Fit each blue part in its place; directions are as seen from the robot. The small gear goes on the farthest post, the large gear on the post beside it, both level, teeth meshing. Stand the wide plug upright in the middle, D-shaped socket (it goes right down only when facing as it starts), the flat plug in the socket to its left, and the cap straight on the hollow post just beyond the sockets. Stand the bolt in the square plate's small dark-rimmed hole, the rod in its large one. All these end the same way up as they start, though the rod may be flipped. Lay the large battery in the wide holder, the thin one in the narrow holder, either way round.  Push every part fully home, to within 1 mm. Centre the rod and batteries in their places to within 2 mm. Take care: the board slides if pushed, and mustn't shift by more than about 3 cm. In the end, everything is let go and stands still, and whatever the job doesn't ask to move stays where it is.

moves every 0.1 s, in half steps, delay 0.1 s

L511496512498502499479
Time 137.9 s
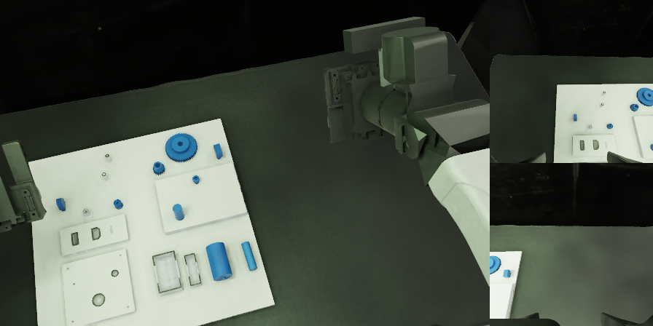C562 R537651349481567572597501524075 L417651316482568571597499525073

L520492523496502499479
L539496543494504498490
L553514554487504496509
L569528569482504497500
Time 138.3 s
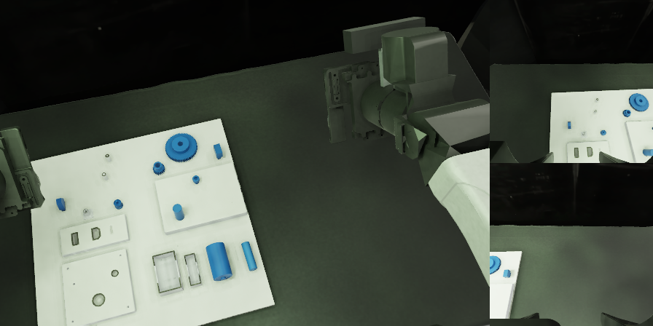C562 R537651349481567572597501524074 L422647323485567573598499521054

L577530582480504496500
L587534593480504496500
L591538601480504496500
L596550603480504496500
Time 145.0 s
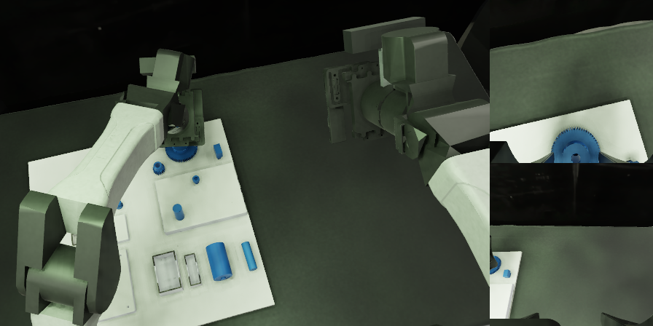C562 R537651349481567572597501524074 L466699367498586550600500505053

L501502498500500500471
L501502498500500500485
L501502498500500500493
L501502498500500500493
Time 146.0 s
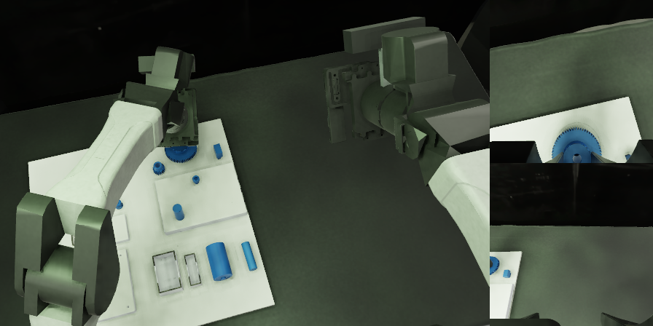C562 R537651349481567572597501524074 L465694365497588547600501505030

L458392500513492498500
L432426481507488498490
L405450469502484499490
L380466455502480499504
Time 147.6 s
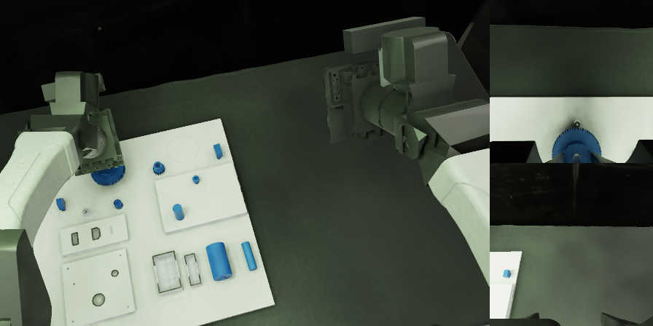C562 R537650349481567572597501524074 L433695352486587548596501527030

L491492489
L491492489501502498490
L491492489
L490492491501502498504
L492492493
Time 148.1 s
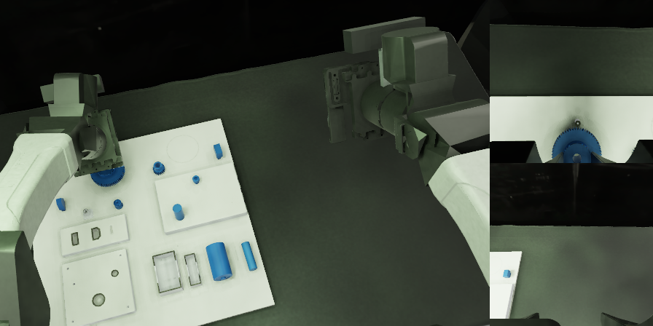C562 R537650349481567572597501524074 L432695351487587548596500527030

L495492496
L498494499
L499494502502502501490
L501494502
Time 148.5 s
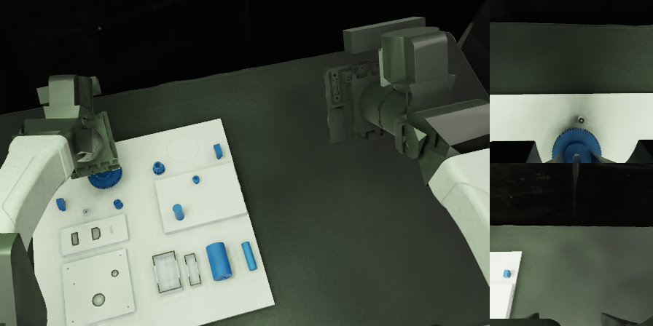C562 R537650349481567572597501524074 L431695351487587548597500526030

L501494502502500501504
L501494502
L501496502
hold
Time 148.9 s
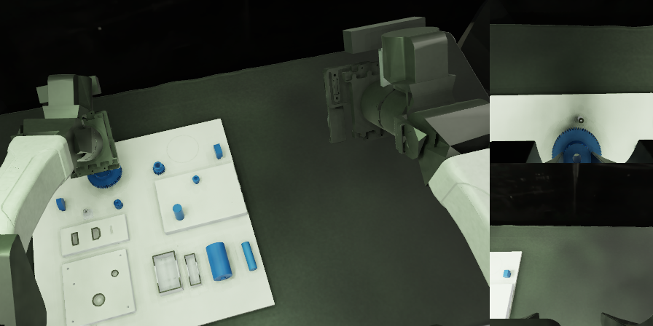C562 R537650349481567572597501524074 L431694351487587548597500526030

L499498502500500500490
hold
L498498501501498502504
L493500502
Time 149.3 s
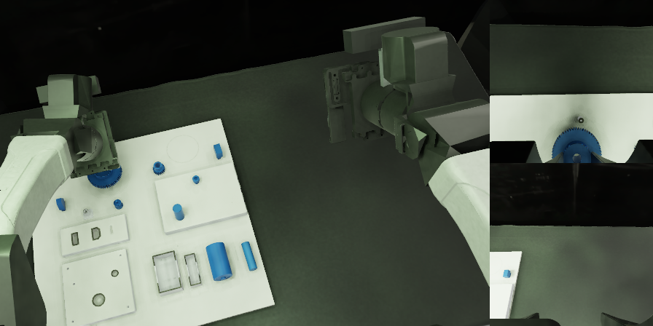C562 R537650349481567572597501524074 L431694351487587548597500526030

L494504500
L496508501499498502500
L495512496495498503490
L495516496
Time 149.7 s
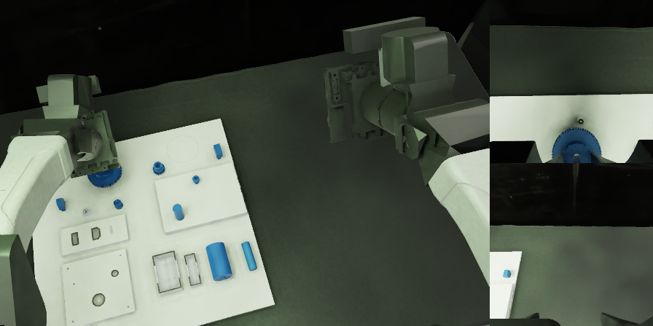C562 R537650349481567572597501524074 L431694351487586549597500526030

L495516496495498503504
L495516496
L497516497
L497516497495498503490
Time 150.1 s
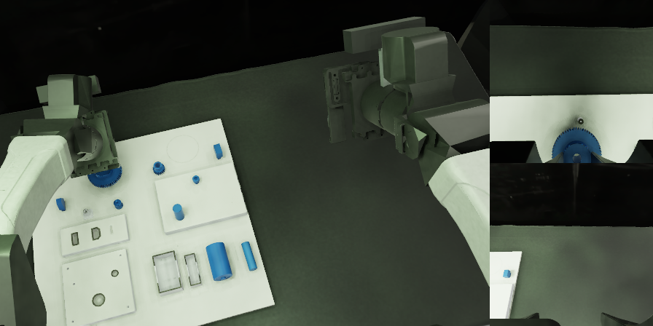C562 R537650349481567572597501524074 L431694351487586549597500526030

L495516496
L497516497496498501504
L499516498
L499514498
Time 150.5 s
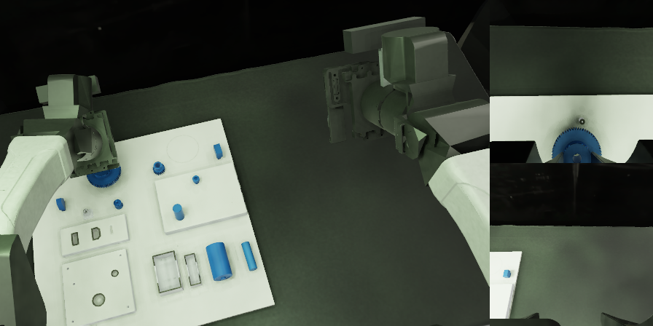C562 R537650349481567572597501524074 L431694351486586548597501526030

L499514498
L500510500498500499490
L500504500
L500502500500500500504
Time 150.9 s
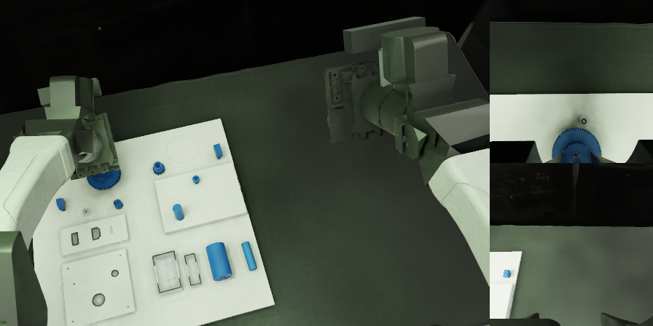C562 R537650349481567572597501524074 L431696351486587547596502526030

hold
hold
L501506498502502499490
L499512496
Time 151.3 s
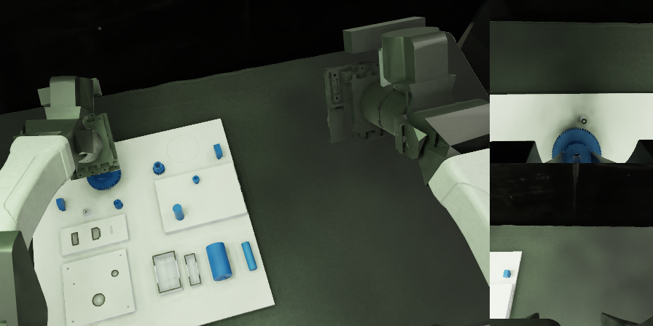C562 R537650349481567572597501524074 L431696351486587547596502526030

L500516492502502499504
L500514494
L499510496
L499508498
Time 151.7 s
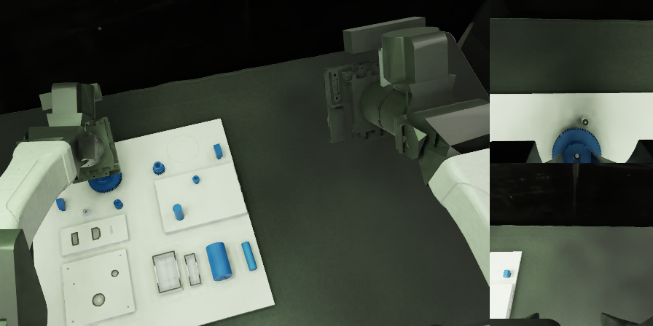C562 R537650349481567572597501524074 L431699351486586548596501526030

L501508498501502498490
L501508498
L501508498501502498504
L501508498
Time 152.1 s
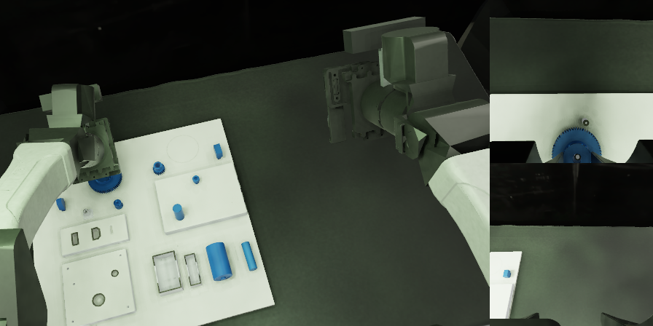C562 R537650349481567572597501524074 L430699351486586549596501527030

L501508496
L501506496501502498490
L501506496
L501504496500502500504
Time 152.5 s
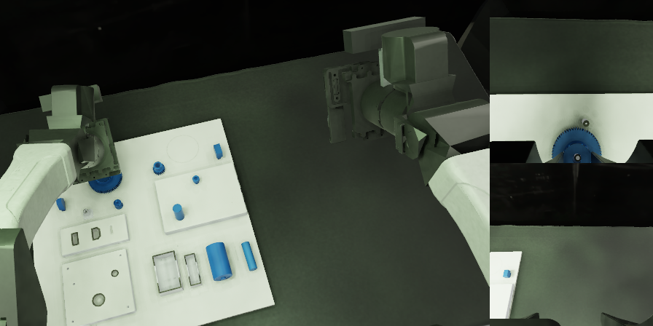C562 R537650349481567572597501524074 L430699351486586549596500526030

L501504496
L501504496
L501500498500500500519
L500496500500500500519
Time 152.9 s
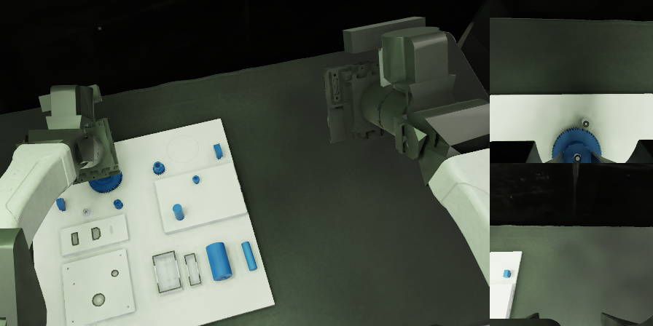C562 R537650349481567572597501524074 L430699351487586549597500526036

L500452506510500501512
L500410515523500501500
L512400514516502501500
L526398512509504499500
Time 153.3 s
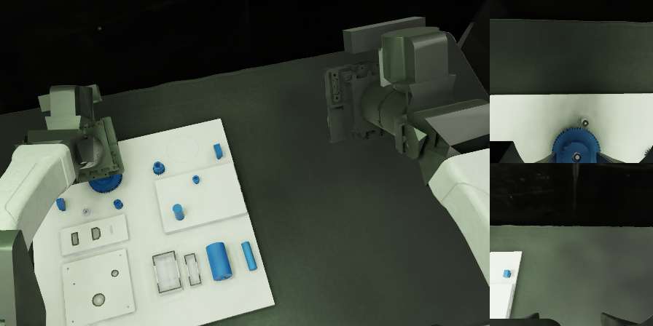C562 R537650349481567572597501524074 L430695350487586550597500526047

L550420520502508499500
L572434532503512497500
L599456539501516496500
L610482536495516496500
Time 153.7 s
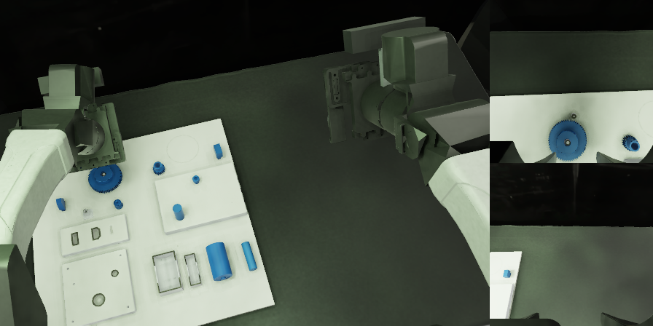C562 R537650349481567572597501524074 L438687352490587549598500521047

L602504529495514496500
L590512527499512496500
L564514522502506494500
L544516520504502495500
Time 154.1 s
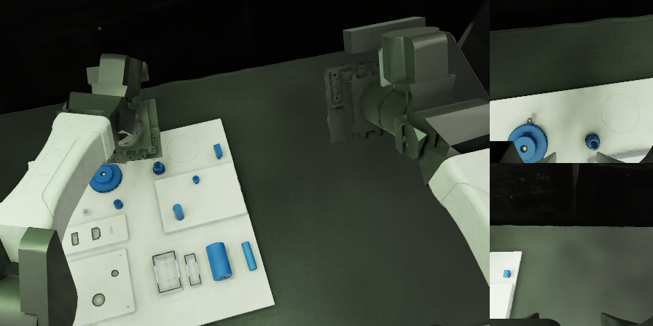C562 R537650349481567572597501524074 L451693354494590544599500512047

L530510519506500495500
L523508515505500497500
L522502509
L522502505
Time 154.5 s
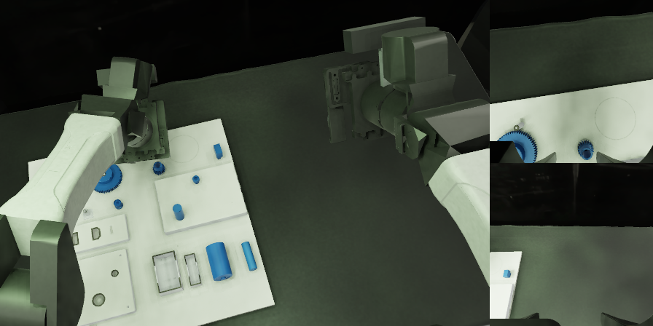C562 R537650349481567572597501524074 L452694356495589545599500512047

L520500502
L520498502
L520498502
L520498502
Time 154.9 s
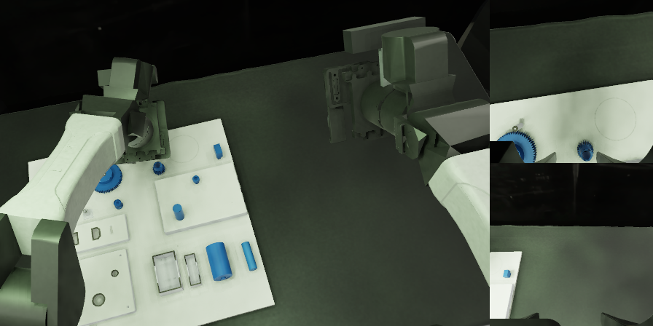C562 R537650349481567572597501524074 L452695356495589545599500512047

L516498503
L510498503
L503498503
L501496504
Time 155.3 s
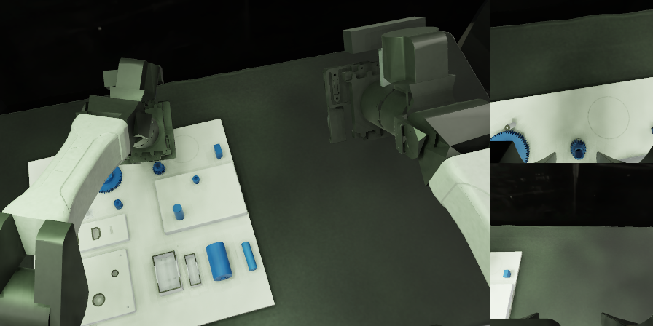C562 R537650349481567572597501524074 L455695356496589545599499512047

L501496504
L501496504
L501496504
L501494504
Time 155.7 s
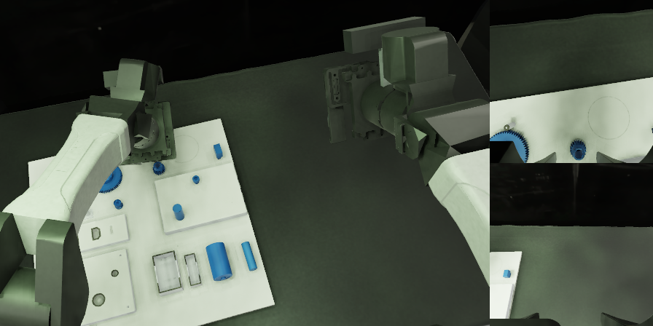C562 R537650349481567572597501524074 L455695356496589545599499512047

L501494504
L501494504
L501494504
L499496502
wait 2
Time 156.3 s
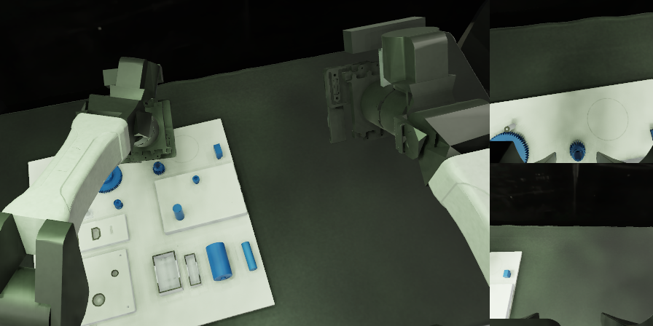C562 R537650349481567572597501524074 L455695357496589546599499512043

hold
L504512495498500499488
L507526492496502501488
L505532489494502500500
L503540484489500501505
L499536483489500501500
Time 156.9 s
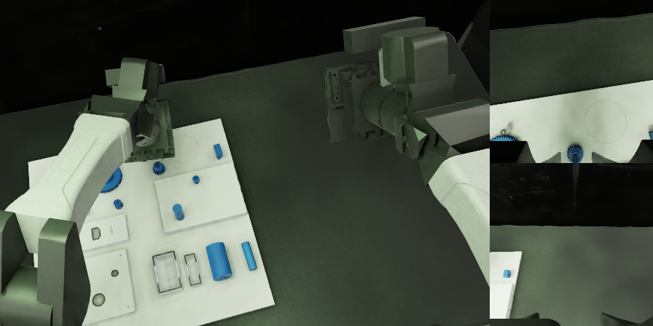C562 R537650349481567572597501524074 L455696357496589546599499512036

L498530485491500501500
L500520485494500500500
L500516487
L500516487
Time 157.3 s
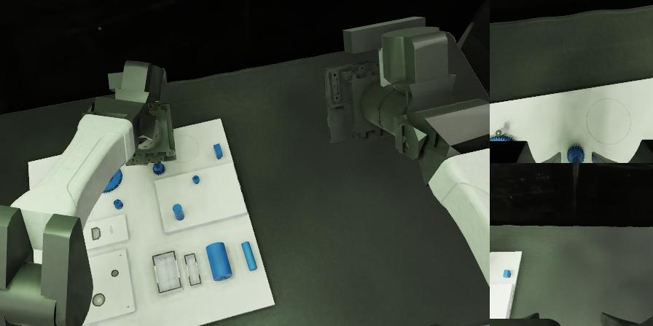C562 R537650349481567572597501524074 L455698357496590544599499512036

L500516485
L500516485
L500514487
L500508494
L501504498
hold
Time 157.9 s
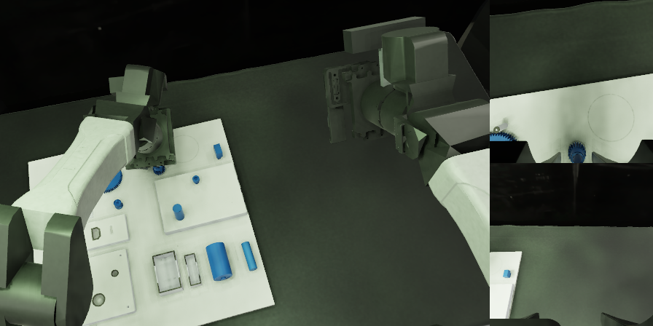C562 R537650349481567572597501524074 L455700355496591542599499512036

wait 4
L500500500500500500470
L500500500500500500470
L500500500500500500484
L500500500500500500494
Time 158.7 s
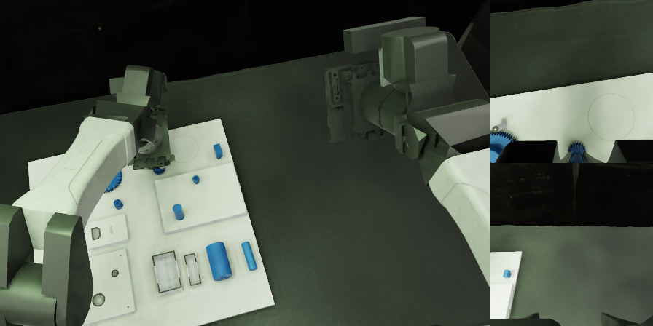C562 R537650349481567572597501524074 L455700355496591542599499512013

L500500500500500500494
L500500500500500500494
L500458506511500499490
L501416511520500498490
L486408510515496498490
L472400510511492499490
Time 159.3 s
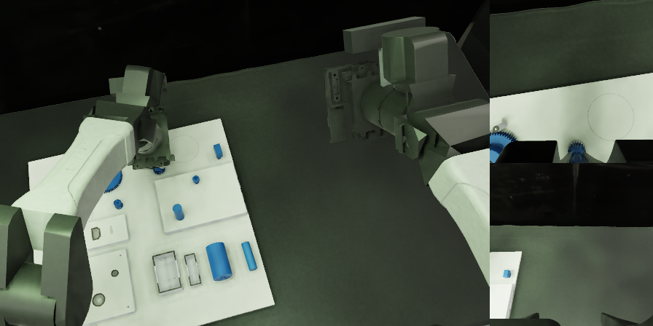C562 R537650349481567572597501524074 L455698355496590543599499512013

L447412517506486500490
L427420532508482500490
L398438538508474500490
L386462538504472501490
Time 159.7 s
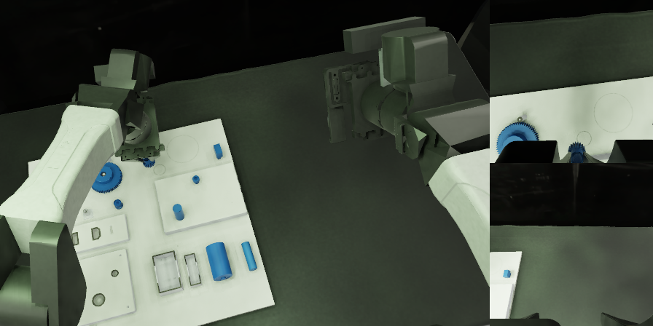C562 R537650349481567572597501524074 L446688357493591542598499520013

L394490531502474501490
L408506526502478501490
L438512519504484501490
L461514517506490500490
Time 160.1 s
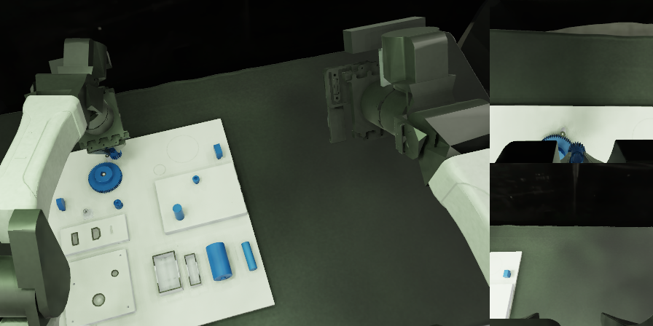C562 R537650349481567572597501524074 L434692360489591539595499530013

L477510514506494500490
L481516500
L480512498
L480504498
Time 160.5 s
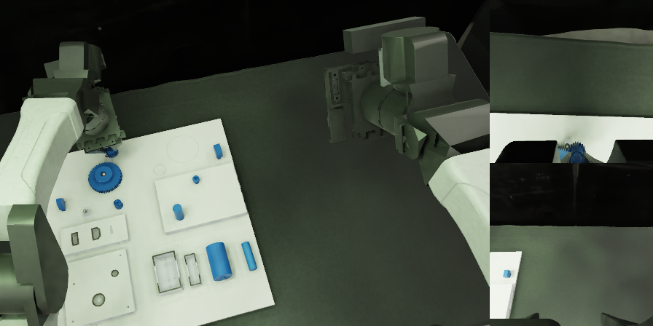C562 R537650349481567572597501524074 L434694361488591541595498530013

L479500500
L479498500
L479498500
L479498500
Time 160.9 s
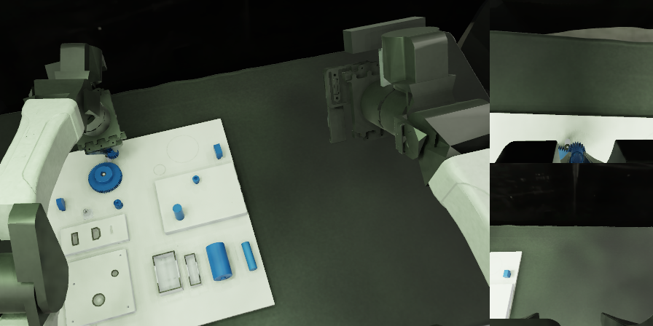C562 R537650349481567572597501524074 L433695361488591540595499531013

L484498499
L489498501
hold
hold
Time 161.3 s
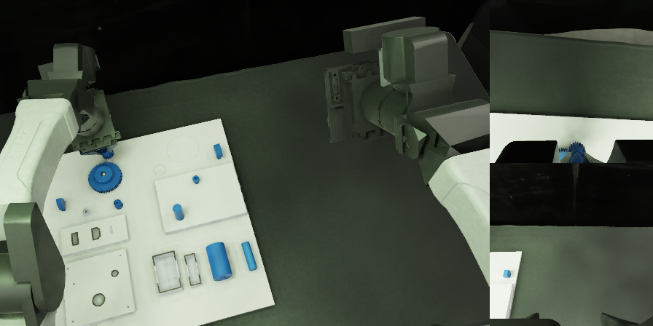C562 R537650349481567572597501524074 L431695361488591540595498532013

hold
L498498499501500502490
L496498501
L494502498499498502490
L494504498
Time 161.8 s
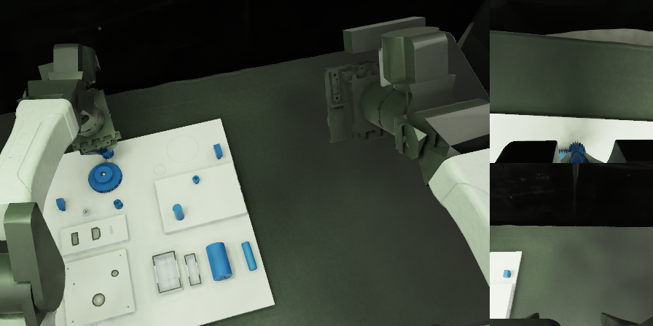C562 R537650349481567572597501524074 L431695361488591541595498532013

L497508497497498503490
L495514496
L495514496
L497510497
L497508497
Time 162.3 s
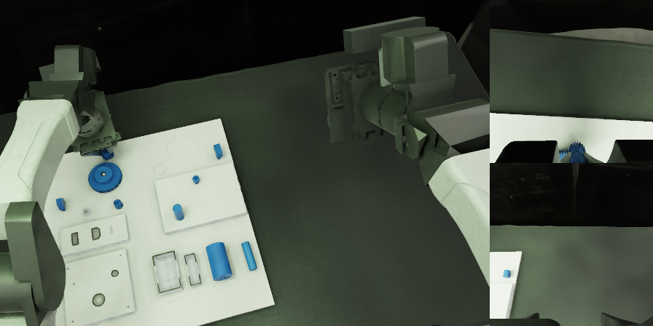C562 R537650349481567572597501524074 L431696361487591540595499532013

L496506499
L496506499
L496506499
L498504499
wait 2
